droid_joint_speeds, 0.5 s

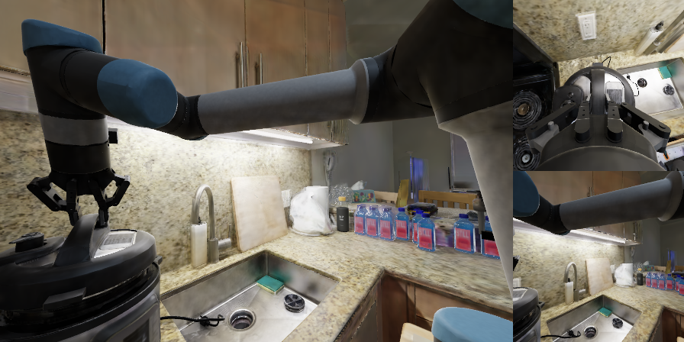R joints -151 -78 81 -112 -109 42, 540 365 322, 43 -12 -89, -27 -96 0, 26. Camera 63 414 398, 67 -74 1, -74 -67 -2

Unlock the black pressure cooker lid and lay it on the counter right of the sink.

[-0.31, -0.39, 0.36, 0.17, -0.09, 0.35, 1.00]
